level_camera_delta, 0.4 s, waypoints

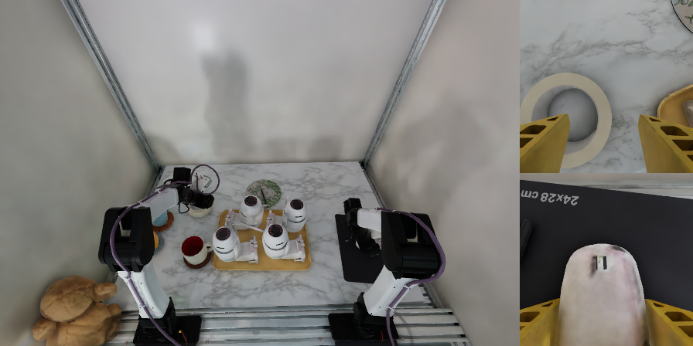R 427 821 393, 61 79 3, 4 0 -100, 61. L -262 753 572, 24 83 51, 91 0 -41, 54. Camera 841, -2 72 69, 100 2 0

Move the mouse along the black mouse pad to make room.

R500472496499500500459 L484504510503478501501
